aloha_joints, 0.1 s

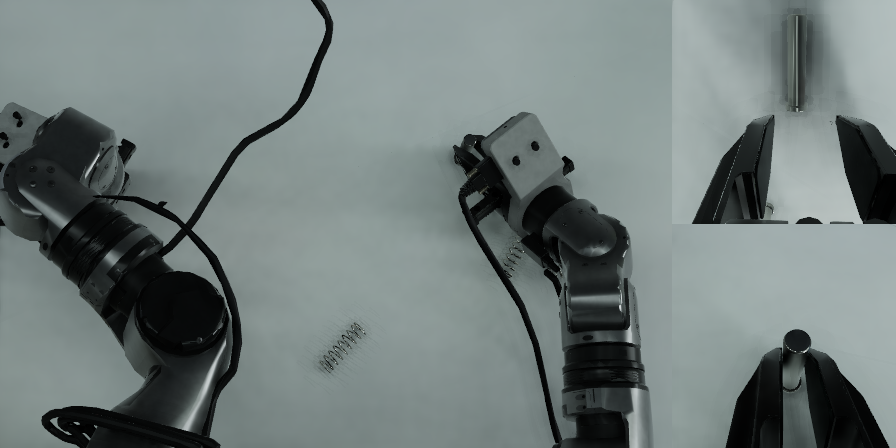R joints -36 -24 6 27 11 17 40, 379 -123 38, 64 58 -50, 66 -75 -2, 12. L joints -82 -1 85 17 -2 77 71, 318 212 47, 5 12 -99, 90 -44 0, 35. Camera 111 -13 969, 20 1 -98, 5 -100 0
[-1.428, -0.016, 1.486, 0.301, -0.043, 1.340, 1.246, 0.42, -0.624, -0.427, 0.103, 0.468, 0.187, 0.299, 0.706, 0.14]

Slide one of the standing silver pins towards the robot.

[-1.428, -0.016, 1.486, 0.301, -0.043, 1.340, 1.246, 0.42, -0.623, -0.427, 0.103, 0.461, 0.184, 0.310, 0.700, 0.00]
